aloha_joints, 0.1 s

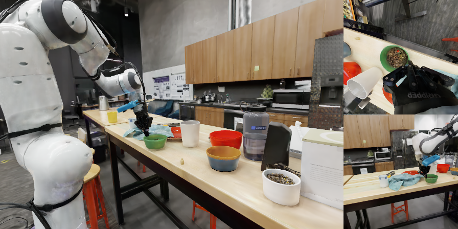R joints -3 -8 19 -129 -12 115 29, 466 85 63, -5 -26 -97, 11 96 -26, 2. Camera -179 -478 294, 84 52 -16, 52 -85 -6
[-0.056, -0.137, 0.337, -2.247, -0.218, 2.008, 0.504, 0.02]

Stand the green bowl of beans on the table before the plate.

[-0.058, -0.106, 0.342, -2.228, -0.245, 2.030, 0.525, 0.00]
